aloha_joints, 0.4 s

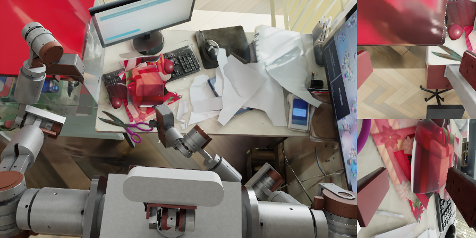R joints 118 -100 -139 -90 -2 68 -53, 416 101 86, 65 43 -63, 65 11 75, 55. L joints -130 -75 113 -113 -40 139 -43, 476 425 246, 2 0 -100, 0 -100 0, 84. Camera -1 -4 1236, 33 1 -94, 6 -100 2
[-2.260, -1.311, 1.976, -1.977, -0.704, 2.420, -0.747, 1.00, 2.062, -1.751, -2.425, -1.577, -0.037, 1.179, -0.930, 0.66]

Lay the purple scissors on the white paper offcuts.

[-2.256, -1.309, 1.974, -1.981, -0.705, 2.422, -0.747, 1.00, 2.090, -1.921, -2.309, -1.406, 0.102, 1.282, -0.687, 0.66]
